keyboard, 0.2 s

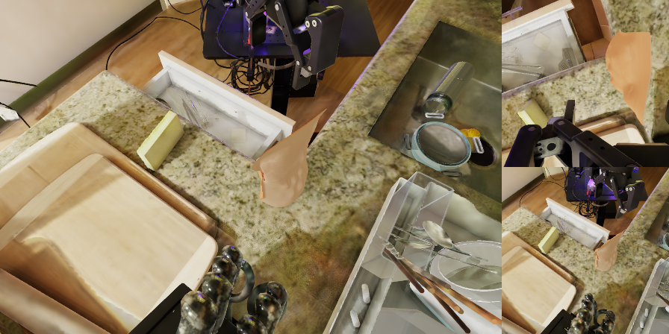R 32 261 286, 1 100 0, 56 0 -83, 89. Camera 537, -1 89 46, 100 1 0

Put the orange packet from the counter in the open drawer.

> d14 f19 s17 i2 q1 j1
